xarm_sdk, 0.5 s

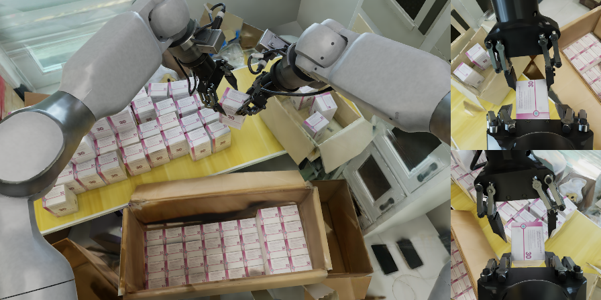R 620 -57 270, 21 44 -87, 90 -44 0, 49. L 631 -30 274, -6 -43 -90, -88 45 -16, 72. Camera 119 8 997, 46 -2 -89, -5 -100 0
right.set_servo_cartesian([619.6, -57.1, 269.5, -180.0, -29.4, 64.2])
right.set_gripper_position(473)
left.set_servo_cartesian([630.9, -30.1, 273.9, -170.2, -23.9, -120.8])
left.set_gripper_position(695)

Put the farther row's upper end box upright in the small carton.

right.set_gripper_position(369)
left.set_servo_cartesian([633.4, -12.6, 311.8, -170.1, -23.9, -120.8])
left.set_gripper_position(700)
